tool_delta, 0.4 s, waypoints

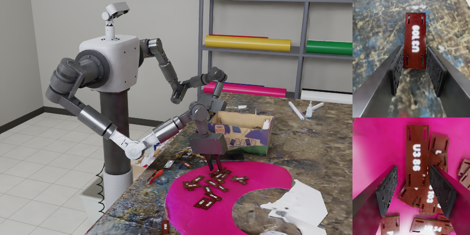R 183 840 1628, 31 95 6, 79 -23 -56, 39. L 162 840 2156, -37 82 -44, -77 0 64, 27. Camera 868, 0 34 94, 100 0 0

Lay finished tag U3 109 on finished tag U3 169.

R498500504500500500499 L498500503499499500490
